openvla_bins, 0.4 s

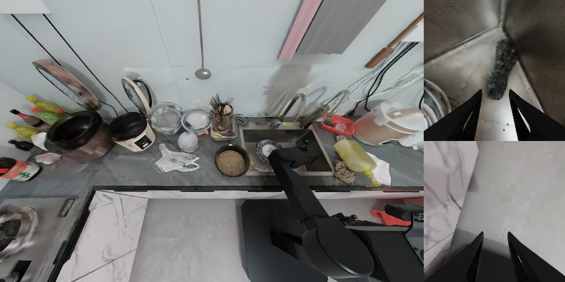R 1112 694 1059, 32 36 87, 34 82 -47, 43. L 670 101 950, 18 14 97, 90 37 -22, 49. Base. Camera 756, -1 -50 -87

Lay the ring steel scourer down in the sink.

128 128 128 128 128 128 111 127 127 129 128 127 127 153 128 128 128
